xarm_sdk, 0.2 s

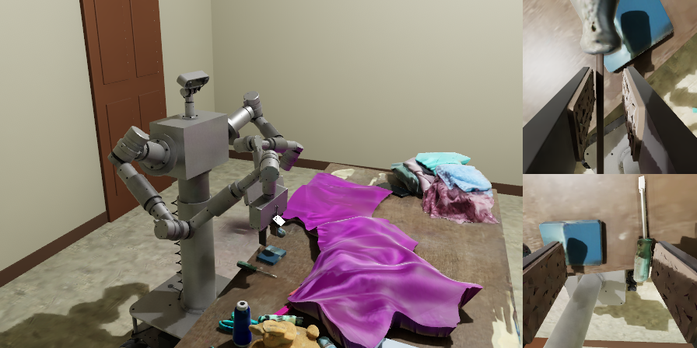R 574 -283 130, -11 17 -98, -9 -98 -16, 54. L 489 -139 101, 28 -19 -94, -56 -83 0, 18. Base. Camera 1265 -1450 846, -49 80 -34, 85 52 0
right.set_servo_cartesian([574.2, -283.2, 130.1, -170.9, 6.9, -4.0])
right.set_gripper_position(591)
left.set_servo_cartesian([488.8, -139.5, 101.0, -179.8, -19.8, -33.9])
left.set_gripper_position(192)
base.move(0.0, 0.0, 0.0)

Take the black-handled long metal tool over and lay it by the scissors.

right.set_servo_cartesian([571.1, -232.6, 137.7, -170.6, 6.4, -13.7])
right.set_gripper_position(588)
left.set_servo_cartesian([488.9, -139.4, 100.9, -179.9, -19.8, -33.9])
left.set_gripper_position(0)
